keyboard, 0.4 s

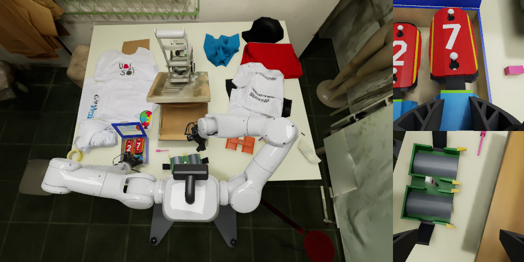R -14 1088 295, -29 95 -7, -28 -1 96, 77. L -402 1241 235, 8 86 51, 99 -10 1, 30. Camera 1343, -1 95 32, 100 1 0

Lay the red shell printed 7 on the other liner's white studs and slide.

L> d1 f20 i1 j3 x30
